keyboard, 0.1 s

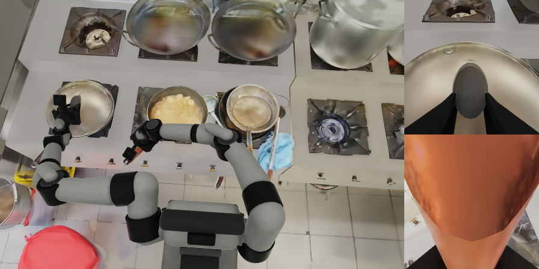R -238 1153 361, -8 99 -15, -82 2 57, 24. L -548 1097 536, 6 50 86, 100 0 -7, 30. Camera 1286, 0 94 35, 100 0 0

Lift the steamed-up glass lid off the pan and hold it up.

R> x24 L> x30
